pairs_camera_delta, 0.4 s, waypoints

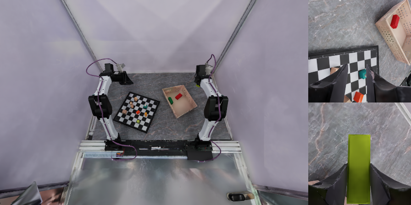R 395 -176 1028, 48 -21 85, 80 50 -33, 31. L -189 -165 1000, 74 -11 66, 66 -3 -75, 26. Camera 982, -3 -49 -87

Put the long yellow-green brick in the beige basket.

R: position x=-105 y=+82 z=-55 rotation rx=-3.6 ry=-3.3 rz=-0.8 grip=-31 | L: position x=-94 y=+46 z=+49 rotation rx=-11.8 ry=+7.8 rz=-4.0 grip=-1
